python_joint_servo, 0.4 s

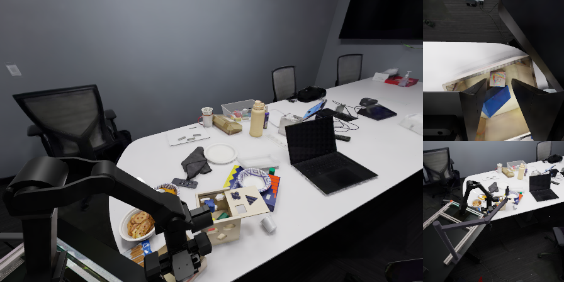R joints -43 114 55 -34 9 89, 197 -217 61, -15 -8 -99, -74 67 6, 39. Camera 32 -416 667, 76 37 -54, 41 -91 -4
arm.servo_j([-0.744, 1.996, 0.961, -0.594, 0.160, 1.561])
arm.gripper.move(0.039)

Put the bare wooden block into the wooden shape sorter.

arm.servo_j([-0.747, 2.068, 0.936, -0.493, 0.161, 1.551])
